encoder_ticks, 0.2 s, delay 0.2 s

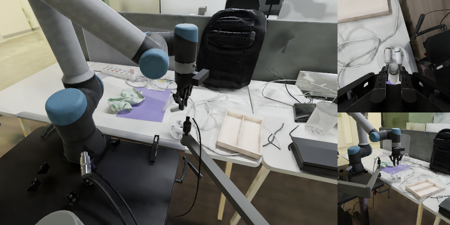R joints -254 -93 131 -129 -91 36, 233 -341 174, -1 -2 -100, -94 34 0, 20. Camera -342 -419 596, 76 19 -63, 24 -97 0
-844,989,3536,585,1016,2457,20

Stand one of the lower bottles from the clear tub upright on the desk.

-569,765,3674,581,886,2666,0
